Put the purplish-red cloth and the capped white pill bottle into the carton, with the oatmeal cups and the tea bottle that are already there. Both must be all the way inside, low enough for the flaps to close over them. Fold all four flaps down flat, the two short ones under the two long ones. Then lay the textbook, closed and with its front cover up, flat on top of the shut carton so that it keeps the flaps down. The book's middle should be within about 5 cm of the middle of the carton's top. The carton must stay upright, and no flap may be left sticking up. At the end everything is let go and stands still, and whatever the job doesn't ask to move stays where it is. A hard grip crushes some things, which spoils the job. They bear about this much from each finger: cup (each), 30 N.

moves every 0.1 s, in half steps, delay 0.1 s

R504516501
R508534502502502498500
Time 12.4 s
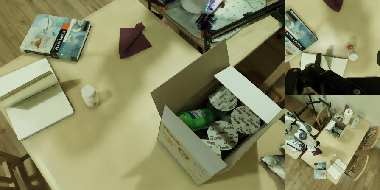C563 R477614405487599490568502427088e576543491

R517578505505506497500
R526618505509510498500
R533654507511514498500
R539674510513516498500
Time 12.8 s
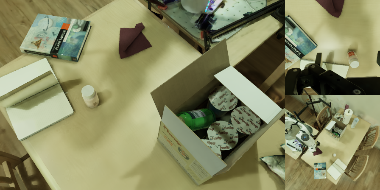C563 R480624406490599493567502425088e575543490

R538682512513518498500
R538682516513518498500
R538680516512518500500
R538680516512518500500
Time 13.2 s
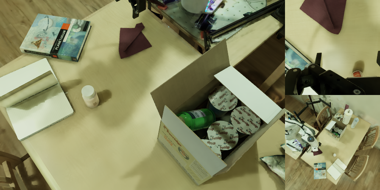C563 R487651407493600500561505421088e571542485

R536678513510518500500
R536676513510518500500
R528656512508518500500
R523638509506516499500
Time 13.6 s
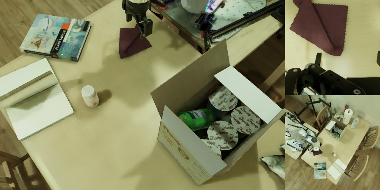C563 R494678409494600506555508417088e562542475

R513600505504512499500
R506570501502508500500
R498538500502506500500
R495516497
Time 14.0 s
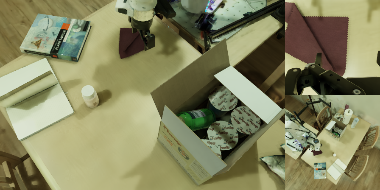C563 R497693411496600509551510414088e552544466

R491502496
R489496494
R489496494
R491496494
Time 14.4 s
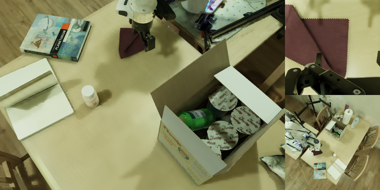C563 R498695411496599510550510414088e550544465

R493498496
R495498497
hold
hold
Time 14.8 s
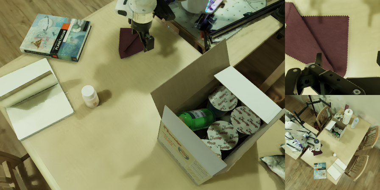C563 R497694410495599509549511414088e550544465

hold
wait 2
R500520502
R497538504500498500500
R495560505500496500500
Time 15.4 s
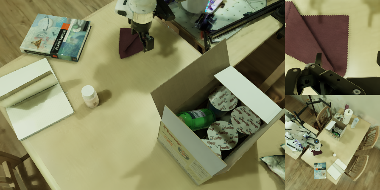C563 R496695410495599509549511414088e549544464

R495576507
R496568507
R495554507
R493536505
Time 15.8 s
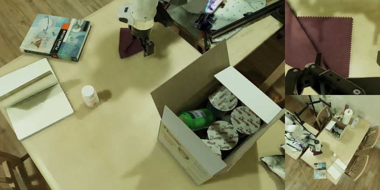C563 R496704411495599509551511415088e542547460

R491522502
R491510502500500502460
R493504503500500502460
R493500503500500502460
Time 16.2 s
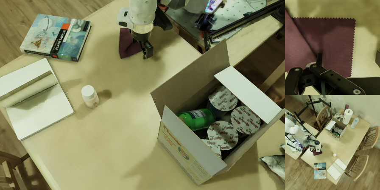C563 R496708411495599509551510415080e538549457

R495500503500500500460
R500498508502500498460
R504502513502500498460
R505504515502502498460
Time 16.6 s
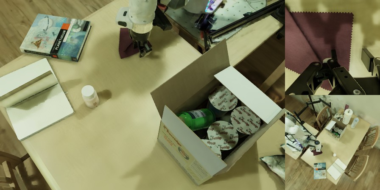C563 R495707409494600507551510415041e539549457

R506504520505502497465
R506506520505502497474
R506506520505502497484
R509506518505500497491
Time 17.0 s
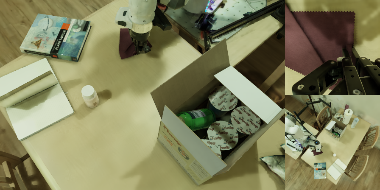C563 R495707409494600507551510414009e539549457

R509504518505500497491
R507504516505500497491
R507504516
R507504516
R507504516
R507504516
R507490518
R504476521
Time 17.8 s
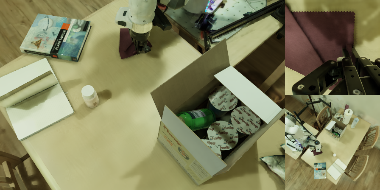C563 R495707410494600508551510414009e539548458

R498436528
R492396531
R486362530
R486344530497496504491
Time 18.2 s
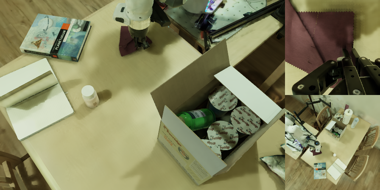C563 R494702413497599511549511414009e543547461

R494348521495494505491
R504362513495494505491
R513376498493492503491
R521386486493490503491
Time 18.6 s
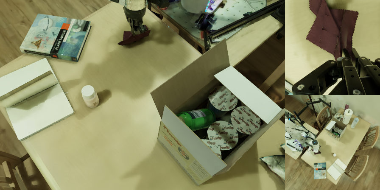C563 R491683416496599511549512414009e558542472

R523408478494488501491
R522426474494490501491
R515450476494492501491
R510468482494492499491
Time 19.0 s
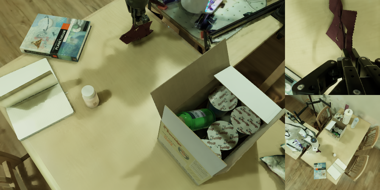C563 R493672415494599510551512415009e567542479

R507478485496494499491
R507482487496494499491
R507482485496494499491
R507482485496494499491
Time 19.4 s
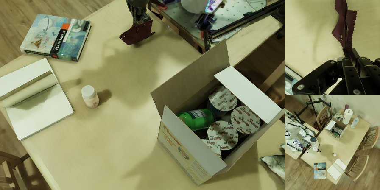C563 R494671415494599510551512415009e569542480

R505482487496496499491
R504484491
R501490496
hold
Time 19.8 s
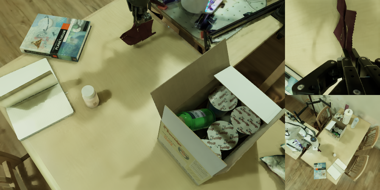C563 R494668413494599508553510416009e570542480

hold
hold
R500504502
R500504502
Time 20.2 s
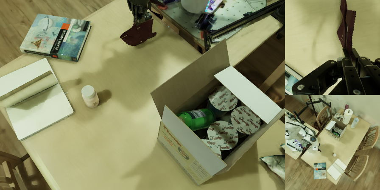C563 R494668413494599508553510416009e570542481

R500504502
R500504500
R500504500
R500504500
R500504500
R504492493500498500491
R507482485498496500491
R518440461498492500491
R529400438496486499491
R539362416494482501491
R546340403492480500491
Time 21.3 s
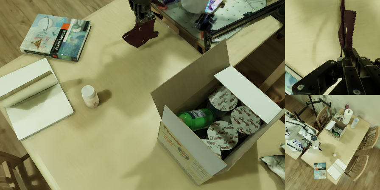C563 R497662408495600507556509418009e572542482

R548332400490478500491
R549334398490478498491
R547340397493476496491
R547344397493476496491
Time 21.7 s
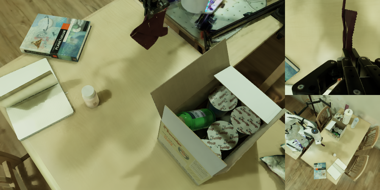C563 R505638393495600502565504424009e576543487

R546348391493476495491
R545352387493476493491
R547360377496476491491
R546366370496474489491
